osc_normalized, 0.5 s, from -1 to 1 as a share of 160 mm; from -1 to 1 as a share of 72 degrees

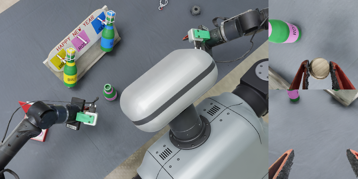R 243 -270 197, 41 58 -70, 81 -59 -1, 68. L 314 164 121, -13 -42 -90, -58 77 -27, 26. Camera 90 121 1064, 18 -15 -97, -64 -76 0

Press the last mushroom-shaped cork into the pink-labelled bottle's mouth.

[0.000, 0.000, 0.000, 0.000, 0.000, 0.000, -0.62, 0.197, -0.333, 0.267, -0.138, 0.365, 0.195, 1.00]
